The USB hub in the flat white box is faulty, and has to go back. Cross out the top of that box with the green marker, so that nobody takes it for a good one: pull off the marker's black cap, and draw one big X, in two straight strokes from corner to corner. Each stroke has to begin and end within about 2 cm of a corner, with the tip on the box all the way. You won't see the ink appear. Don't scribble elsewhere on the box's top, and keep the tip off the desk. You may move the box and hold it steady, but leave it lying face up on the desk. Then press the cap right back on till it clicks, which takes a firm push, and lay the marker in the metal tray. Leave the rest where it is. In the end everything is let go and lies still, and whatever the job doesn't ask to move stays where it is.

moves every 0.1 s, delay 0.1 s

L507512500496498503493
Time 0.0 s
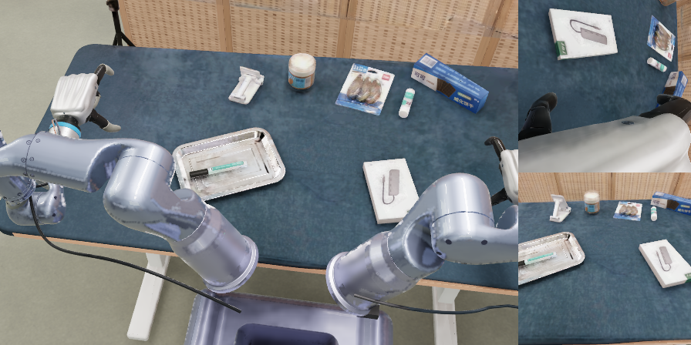C551 R613729433472576558509442581105e628670352 L420715470545571553487446583105e394654390

L514523500491496506493
L521530499488496505485
L520531500488495505489
L517526500490496503500
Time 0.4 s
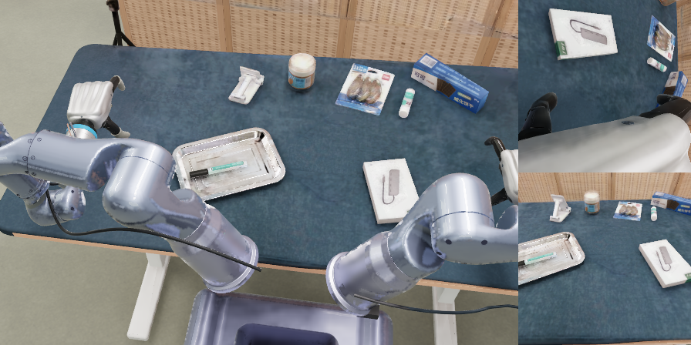C551 R613729433472576558509442581105e628670352 L425724470535581547487455588090e395656393

L518525500490496503489
L518528501489495506488
L520526501490495504495
L520525501490495504490
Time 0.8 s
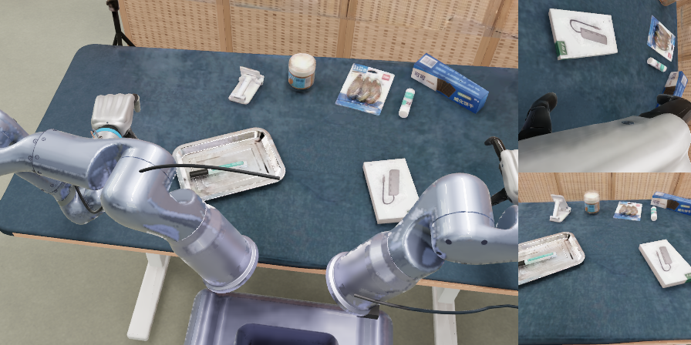C551 R613729433472576558509442581105e628670352 L433737470524591534484469594076e397663400

L520528501489495505489
L520525501491496503500
L520525500491495504489
L520527500489494506489
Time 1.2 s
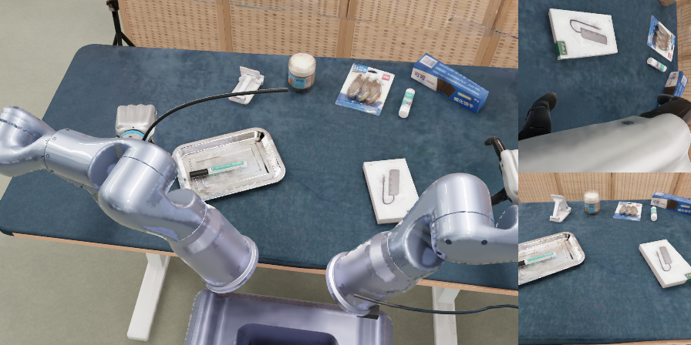C551 R613729433472576558509442581105e628670352 L439748470513597522479481596058e403673410

L520524501490495504500
L517522501492496504492
L515521500492496505491
L515519500493497504500
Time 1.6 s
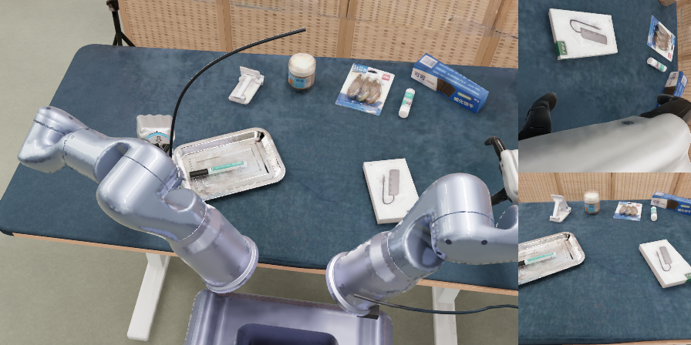C551 R613729433472576558509442581105e628670352 L446758470505599509475493596044e412682418

L512514501495497503500
L508511501497498502500
L507509502498499501500
L505508501498499501500
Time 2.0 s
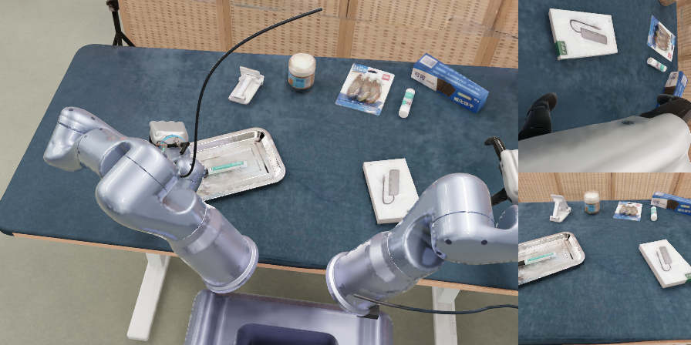C551 R613729433472576558509442581105e628670352 L450763470502600504472497596044e419687422

L506507501498499501500
L505507501
L504506501499499501500
L504506501498499501500
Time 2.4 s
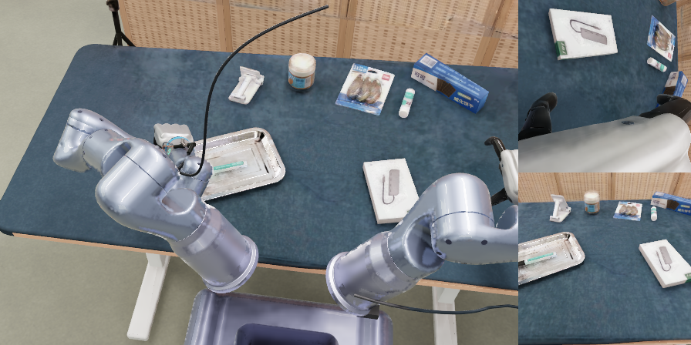C551 R613729433472576558509442581105e628670352 L452765470500600502471499596044e421689423

L504505501
L502502501
hold
hold
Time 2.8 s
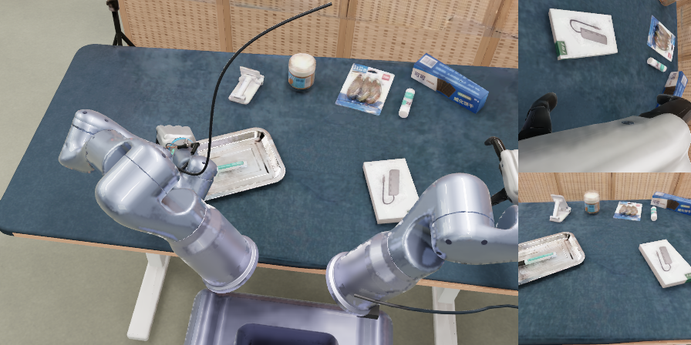C551 R613729433472576558509442581105e628670352 L452767470500600500470500596044e424690424

hold
L508506502
L515512504
L517516504
L514515504
L511512503
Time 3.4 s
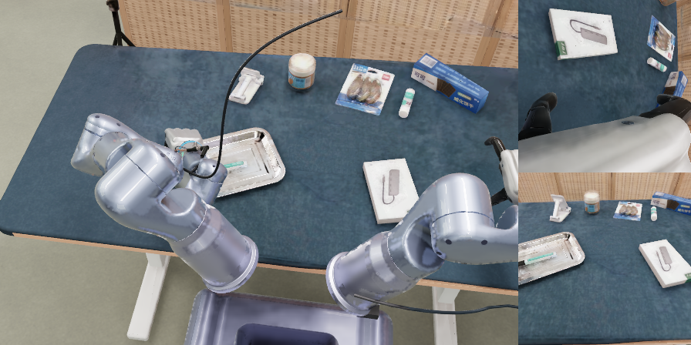C551 R613729433472576558509442581105e628670352 L458772472500600500470500595044e428694425

L507511501500500500493
L504510501500500500493
L502509500
L502506500
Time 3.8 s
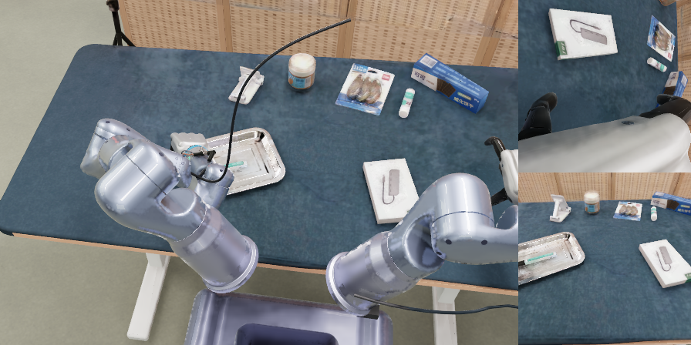C551 R613729433472576558509442581105e628670352 L460776473500600500470500595038e431696424

L501505500
L500506500
L500506500500500500491
L500505499500500500491
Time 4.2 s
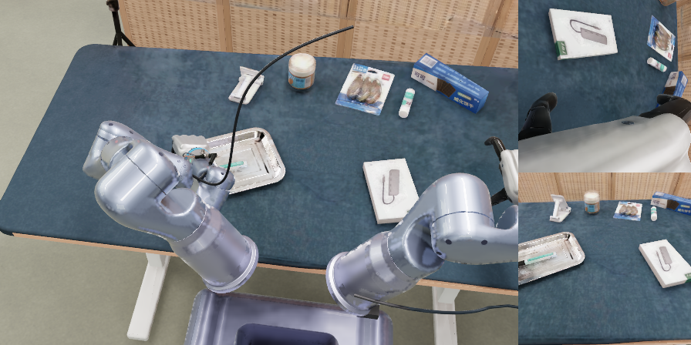C551 R613729433472576558509442581105e628670352 L460778473500600500470500595035e432697424

L499504499500500500487
L499504499500500500491
L499503500500500500479
L500502499500500500483
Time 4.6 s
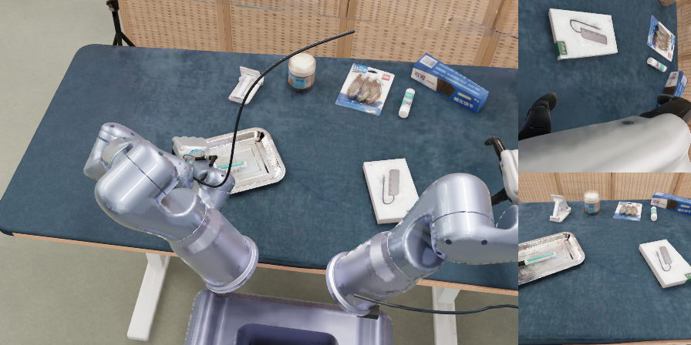C551 R613729433472576558509442581105e628670352 L460779473500600500470500595016e432698424

L500501499500500500489
L499501499500500500489
L499501499500500500489
hold
hold
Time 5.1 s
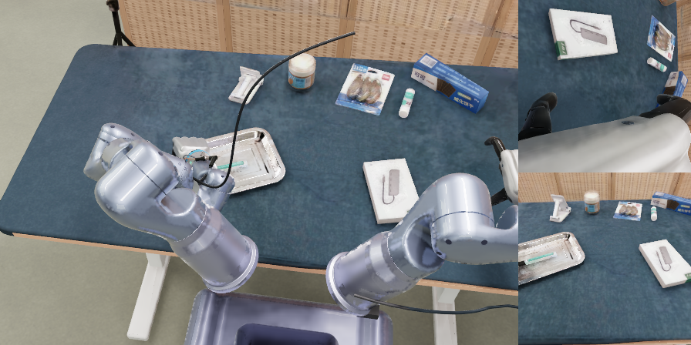C551 R613729433472576558509442581105e628670352 L460779473500600501470499596014e432697424

hold
L500491499498500499490
L500482499496500497490
L503474502494499494490
L507472502493499493490
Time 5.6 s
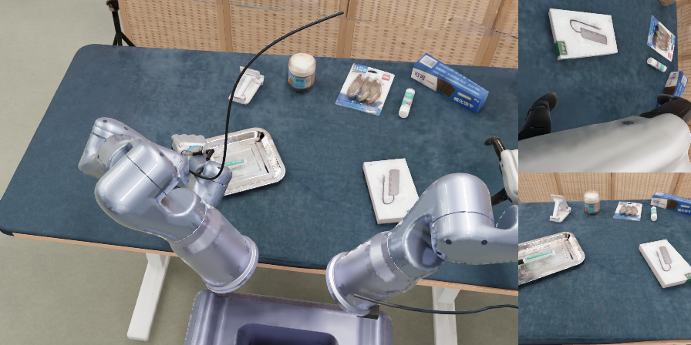C551 R613729433472576558509442581105e629669353 L460774472504600494470507595014e429693425

R488497509497498497500 L517477501491500491490
R476495517493496494500 L523482499489500489490
R479494513495496497500 L517489500493500492490
R481495514495496497490 L515490500494500493490
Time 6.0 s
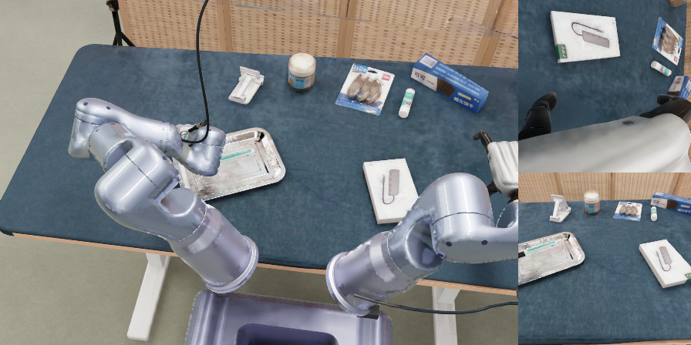C551 R608728437475580554504445584105e629666356 L465768471515597483471521593014e425685428

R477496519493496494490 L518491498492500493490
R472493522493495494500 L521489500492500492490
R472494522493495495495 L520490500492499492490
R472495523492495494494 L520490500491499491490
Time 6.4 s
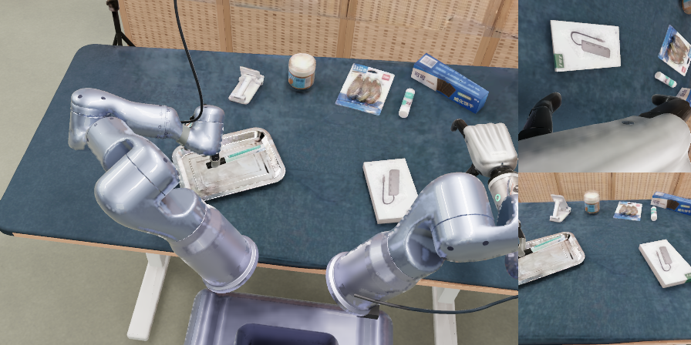C551 R598727445480588543494455589094e629658364 L473764470525592470474536589014e424681429

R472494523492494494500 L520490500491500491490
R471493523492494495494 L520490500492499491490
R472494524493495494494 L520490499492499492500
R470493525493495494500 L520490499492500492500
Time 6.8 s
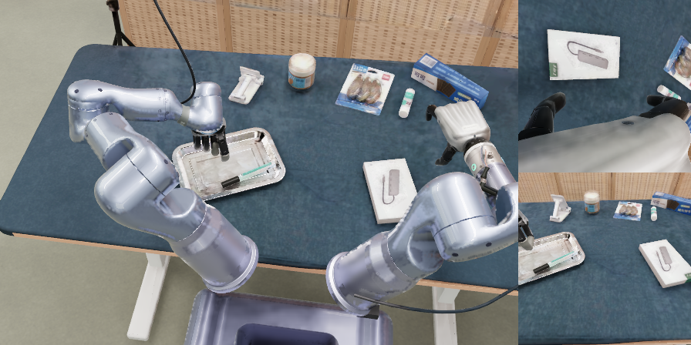C551 R589725454485593533485465592087e627652372 L479762469534585460478549584000e424678430

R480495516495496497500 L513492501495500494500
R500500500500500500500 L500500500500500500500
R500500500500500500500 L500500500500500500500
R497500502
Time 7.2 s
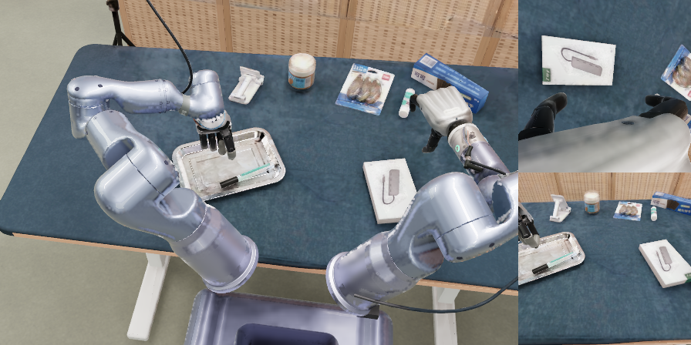C551 R584724458488595528481470593085e625648378 L482760468539581455480555581000e425676431

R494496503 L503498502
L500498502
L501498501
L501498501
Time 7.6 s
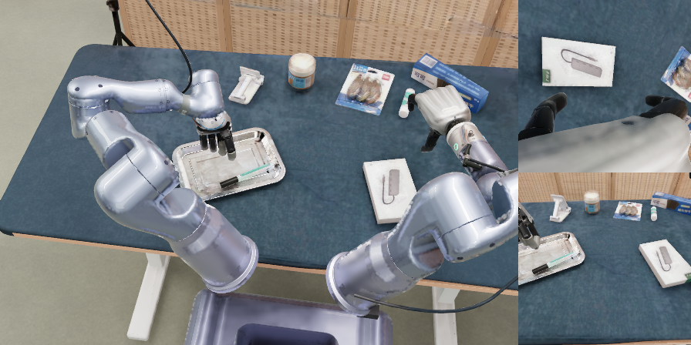C551 R583724459487595528480470593085e625648379 L483760468539580455481555581000e424676431

L501498501
L500499501
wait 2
R486506503498499500466 L490496502500500500514
R472512505497498499466 L480493503500500500510
R475508503498498501489 L484496502500499500505
R475508503497498502500 L486497500500499500516
